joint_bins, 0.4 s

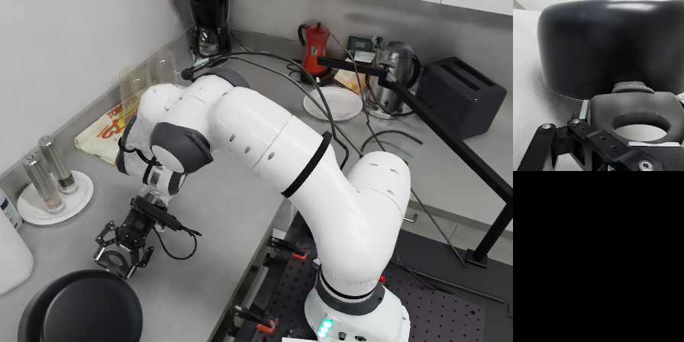R joints -2 64 -15 -94 79 81 -21, 540 119 104, -8 99 -12, 75 15 65, 83. Camera -7 456 984, 29 -64 -71, -91 -41 0

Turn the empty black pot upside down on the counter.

148 112 118 112 136 165 172 129
